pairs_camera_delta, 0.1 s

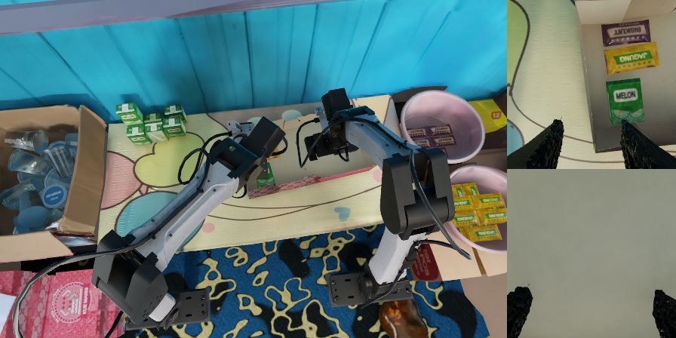R 216 -57 931, -1 20 98, 97 -22 6, 93. L -23 -12 783, -4 -4 100, 99 -10 4, 47. Camera 872, -2 -35 -94

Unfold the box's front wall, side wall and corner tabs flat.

R: position x=+0 y=+38 z=-9 rotation rx=-3.3 ry=+3.1 rz=+6.4 grip=+1 | L: grip=-1
